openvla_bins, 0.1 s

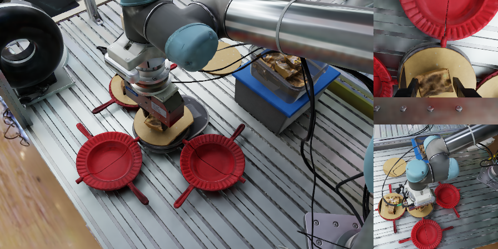R -80 -11 813, -2 59 81, -75 -54 38, 54. Camera 729, 2 -59 -81

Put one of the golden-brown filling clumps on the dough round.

128 128 128 128 128 128 131
